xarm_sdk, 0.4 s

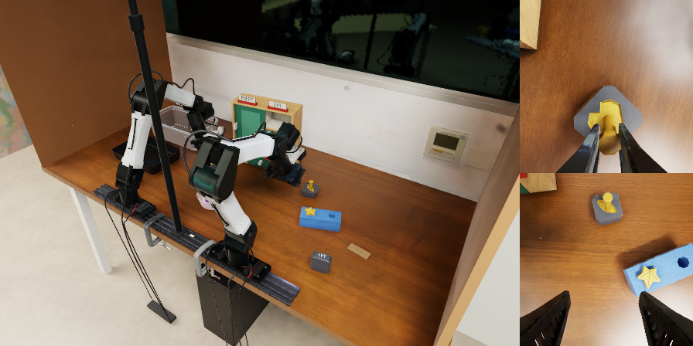R 291 -250 162, 50 0 -87, 0 -100 0, 65. L 385 201 58, -3 -40 -92, -96 -25 14, 18. Camera -598 -742 901, 67 47 -57, 57 -82 -1
right.set_servo_cartesian([291.4, -250.0, 162.2, 179.7, -30.1, 0.2])
right.set_gripper_position(599)
left.set_servo_cartesian([385.2, 200.9, 58.0, 171.2, -22.1, -71.8])
left.set_gripper_position(165)

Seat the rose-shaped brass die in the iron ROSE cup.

right.set_servo_cartesian([291.4, -249.9, 162.1, 179.7, -30.1, 0.2])
right.set_gripper_position(602)
left.set_servo_cartesian([382.8, 198.3, 56.9, 173.6, -19.8, -73.2])
left.set_gripper_position(0)
